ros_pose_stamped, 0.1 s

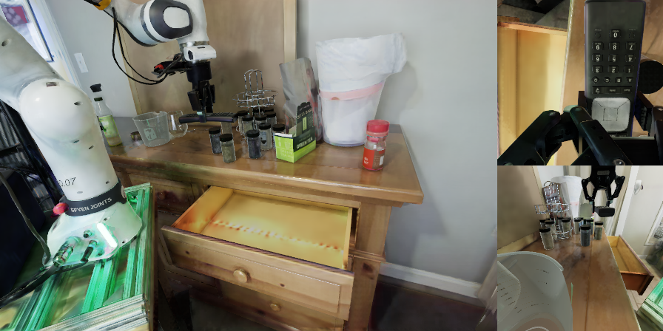R 322 185 150, -1 -2 -100, 57 82 -2, 49. Camera 219 -596 352, 25 86 -45, 94 -32 -10
pose: {position: {x: 0.3216, y: 0.1846, z: 0.1504}, orientation: {x: -0.301, y: -0.954, z: 0.012, w: 0.001}}
gripper: {position: 0.0486}

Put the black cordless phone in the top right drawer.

pose: {position: {x: 0.3080, y: 0.0943, z: 0.1584}, orientation: {x: -0.289, y: -0.957, z: 0.006, w: 0.004}}
gripper: {position: 0.0092}
